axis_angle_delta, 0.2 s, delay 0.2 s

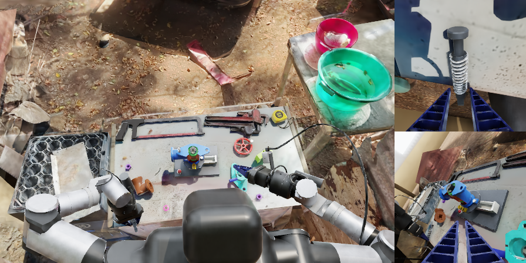R 342 -148 202, 58 75 -33, 41 -61 -67, 12. L 173 307 16, -26 -3 -97, 29 -96 -4, 32. Camera 18 17 1204, 44 -1 -90, -6 -100 -2

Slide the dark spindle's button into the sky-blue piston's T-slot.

right position: 0.0 0.0 0.0; gripper: 1.1
left rotation: 0.69 -0.72 -0.01 0.1; gripper: 0.1
